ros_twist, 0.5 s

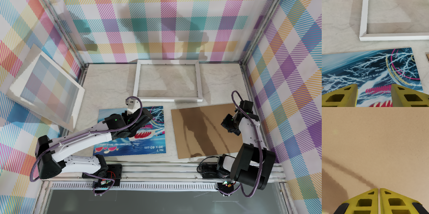R 226 -354 66, 32 8 -95, -57 -78 -26, 0. L 239 121 207, 77 2 -64, -1 -100 -5, 35. Camera -167 -23 960, 50 3 -86, 0 -100 -3

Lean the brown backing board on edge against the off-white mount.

right_twist: {linear: {x: 0.011, y: -0.058, z: -0.002}, angular: {x: 0.07, y: 0.01, z: -0.31}}
right_gripper: {position: 0.000}
left_twist: {linear: {x: -0.017, y: -0.099, z: -0.067}, angular: {x: -0.11, y: 0.03, z: 0.04}}
left_gripper: {position: 0.036}
